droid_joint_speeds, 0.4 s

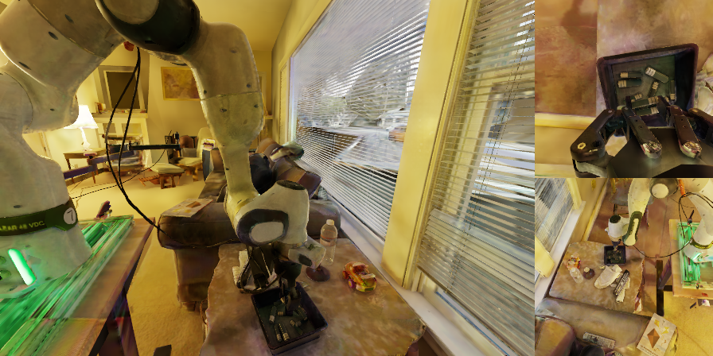R joints -14 51 3 -119 -18 171 9, 530 -68 97, 2 0 -100, 3 100 0, 44. Camera 357 -489 587, 24 93 -28, 97 -25 2

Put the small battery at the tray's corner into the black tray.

[0.00, 0.13, 0.00, 0.12, -0.03, 0.00, -0.06, 0.95]
